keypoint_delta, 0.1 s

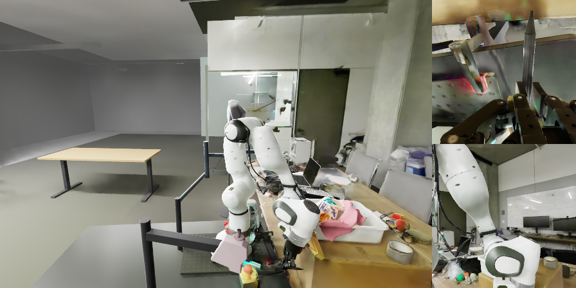R 314 730 798, -21 96 18, -13 16 -98, 10. Camera 913, 0 20 98, 100 0 0

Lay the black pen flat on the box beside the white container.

R503426449504503491506500510
